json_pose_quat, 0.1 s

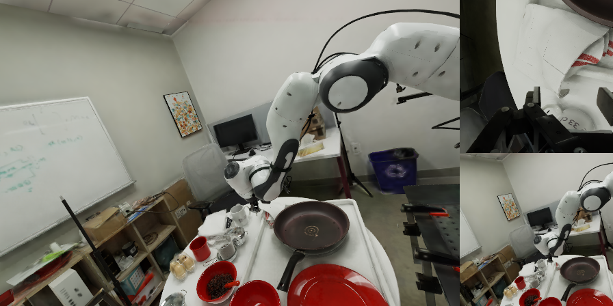R 747 -69 148, 20 -56 -81, -11 81 -58, 63. Camera 260 602 626, 62 -76 -21, -77 -53 -35
{"arm": {"position": [0.747, -0.069, 0.148], "rotation": [0.079, -0.083, 0.947, -0.301], "gripper": 0.063}}

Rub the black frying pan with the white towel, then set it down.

{"arm": {"position": [0.758, -0.072, 0.149], "rotation": [0.085, -0.081, 0.940, -0.322], "gripper": 0.064}}
